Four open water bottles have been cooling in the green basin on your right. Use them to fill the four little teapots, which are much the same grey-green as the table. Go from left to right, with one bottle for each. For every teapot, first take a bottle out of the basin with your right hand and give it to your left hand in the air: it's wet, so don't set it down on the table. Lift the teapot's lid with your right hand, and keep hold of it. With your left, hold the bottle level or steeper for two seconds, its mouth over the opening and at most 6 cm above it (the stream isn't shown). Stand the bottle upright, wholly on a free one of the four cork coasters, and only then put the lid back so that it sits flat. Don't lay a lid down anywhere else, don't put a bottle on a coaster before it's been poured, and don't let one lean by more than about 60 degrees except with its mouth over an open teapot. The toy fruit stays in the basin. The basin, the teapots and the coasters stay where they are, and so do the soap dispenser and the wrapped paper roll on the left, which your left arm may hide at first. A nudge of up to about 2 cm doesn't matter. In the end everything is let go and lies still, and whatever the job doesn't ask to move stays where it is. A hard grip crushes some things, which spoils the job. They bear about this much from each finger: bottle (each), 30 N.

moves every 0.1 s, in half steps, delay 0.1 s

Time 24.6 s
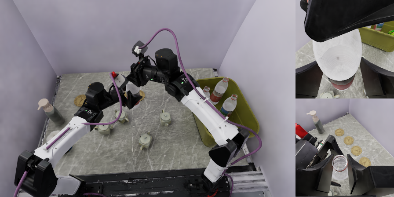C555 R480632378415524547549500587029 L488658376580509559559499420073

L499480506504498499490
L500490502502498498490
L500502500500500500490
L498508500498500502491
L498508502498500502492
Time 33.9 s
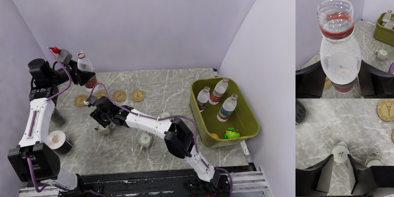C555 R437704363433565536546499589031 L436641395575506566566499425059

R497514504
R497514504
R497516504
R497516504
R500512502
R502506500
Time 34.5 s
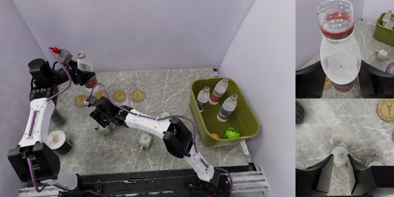C555 R437706363433565536547499588031 L436641395575506566566499425059

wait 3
R500508498
R501518496498500498500
R501528496497500495500
R501538496497500493500
R501548496495500493500
R503550496495500493500
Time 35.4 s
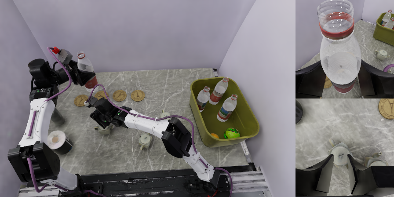C555 R437708363434566536548500588031 L436642395575506566566499425059

R503542496497500493500
R503538496497500493500
R503530496
R503526496
R503518496
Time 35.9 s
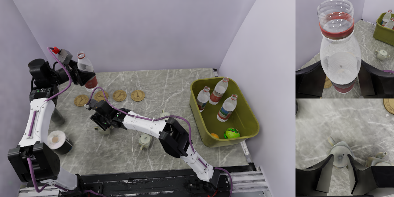C555 R437713363436569535548500588031 L436642395575506566566499425059

R502514498
R502512498
R502512498
R502512498
R502512498
R502510498
R502508498
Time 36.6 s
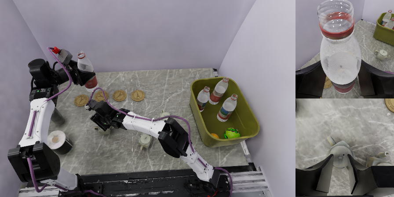C555 R437715363437569535548499588031 L436642395575506566566499425059

R502506498500500500494
R502506498500500500494
R502506498500500500488
R502500498500500500488
R502500498500500500488
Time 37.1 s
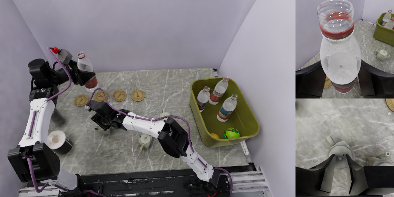C555 R437715363437569535548499588021 L436642394575506566566499425059

R504500499498500498490
R505500497498500498492
R505502497498500498494
R507502497498500498495
R507502497498500498495
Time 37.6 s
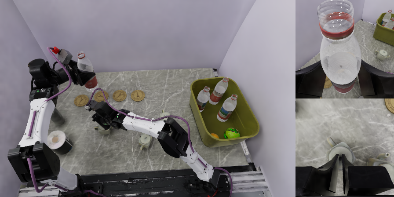C555 R436715363436568536548499588008 L436642394575506566566499425059

R507502497498500498495
R505492497500500500504
R505482497
R502472498502500502500
R502462498503500505500
R500452498503500507500
R500442500505500509500
R496432501506500511500
R493422503507500515500
R489400504511500520500
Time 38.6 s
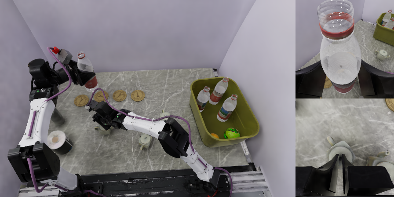C555 R437715362437569535548499588008 L436642394575506566566499425059

R487378506514500525500
R486356508517500529500
R489340506519500534500
R519360507512502524500
R547386508507502515500
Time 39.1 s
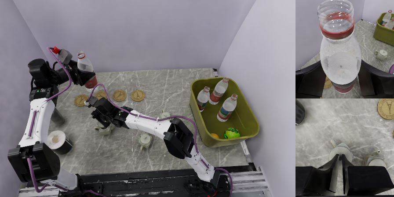C555 R438703362433564538548499588008 L436642394575506566566499425059

R565412509503504507500
R576436509500504500500
R574450517498504498500
R570460520498504498500
R556460516500502498500
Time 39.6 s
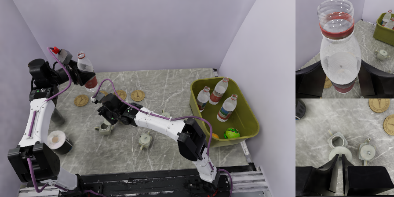C555 R449695361436566538551499586008 L436642394575506566566499425059

R545460512500500500500
R527458509
R523456510505498505500
R520458512505498507500
R522458514505498507500
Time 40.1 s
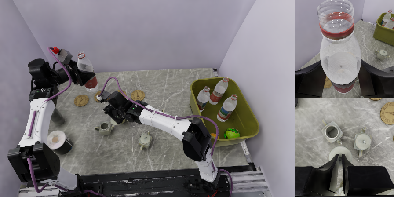C555 R456695361440571537553500585008 L436642394575506566566499425059

R522454516505498507500
R522454516507498507500
R520454516507498507500
R516456513507498507500
R510454514507496509500
